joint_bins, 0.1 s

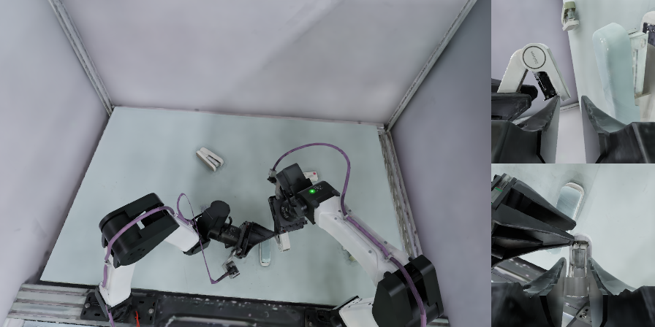R joints 32 86 65 -52 -8 13, 227 -123 123, 18 28 -94, 38 -91 -19, 21. L joints -47 116 39 53 52 114, 220 -96 77, -19 -95 -24, 13 22 -97, 20. Camera -84 -28 938, 54 2 -84, 7 -100 2

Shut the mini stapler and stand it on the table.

128 128 128 128 128 128 34 128 129 128 129 128 127 61
